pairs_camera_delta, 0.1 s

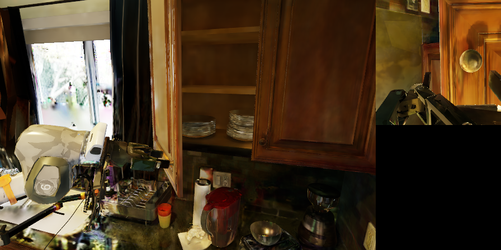R -68 98 614, 91 19 37, -33 -22 92, 72. Camera 856, 0 -97 -23

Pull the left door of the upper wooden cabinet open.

position x=-20 y=+8 z=+7 rotation rx=-0.8 ry=-1.3 rz=+1.9 grip=+13
